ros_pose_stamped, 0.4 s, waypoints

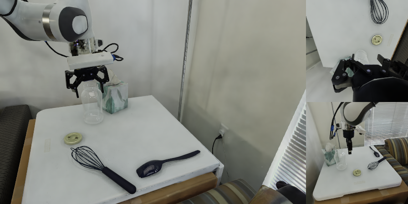R 754 192 162, 9 1 -100, -85 52 -8, 88. Camera 310 -354 477, 77 46 -44, 54 -84 6
pose: {position: {x: 0.7543, y: 0.1924, z: 0.1623}, orientation: {x: -0.491, y: 0.870, z: -0.019, w: 0.043}}
gripper: {position: 0.0880}

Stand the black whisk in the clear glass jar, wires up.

pose: {position: {x: 0.6933, y: 0.1463, z: 0.1433}, orientation: {x: -0.581, y: 0.811, z: -0.063, w: -0.032}}
